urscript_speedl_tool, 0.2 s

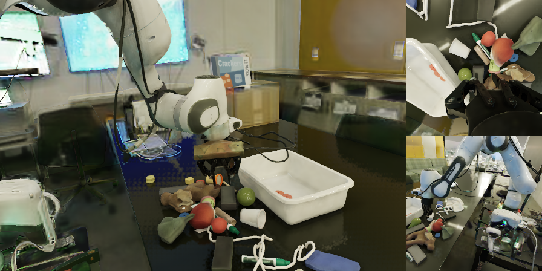R 34 403 785, 8 98 16, -99 7 8, 45. Camera 528, -2 30 95, 100 7 0

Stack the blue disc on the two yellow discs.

speedl(in_tool([-0.001, 0.114, 0.007, -0.13, 0.11, -0.69]), a=5)
rq_move(124)
